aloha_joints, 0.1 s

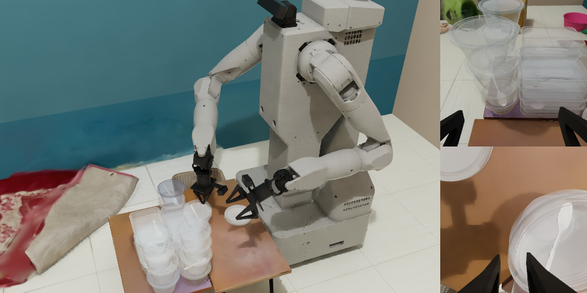R joints -45 -23 84 90 36 -28 77, 436 56 101, -1 0 -100, 76 64 0, 25. L joints -37 7 12 -128 10 24 4, 406 319 263, 93 3 -37, 2 -100 -1, 89. Camera 881 1503 1408, -28 -78 -56, -94 34 0
[-0.642, 0.114, 0.201, -2.236, 0.169, 0.414, 0.078, 0.99, -0.777, -0.405, 1.459, 1.573, 0.631, -0.495, 1.345, 0.28]

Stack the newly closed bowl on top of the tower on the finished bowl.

[-0.642, 0.114, 0.201, -2.236, 0.169, 0.414, 0.078, 0.99, -0.772, -0.402, 1.460, 1.566, 0.634, -0.488, 1.338, 0.27]
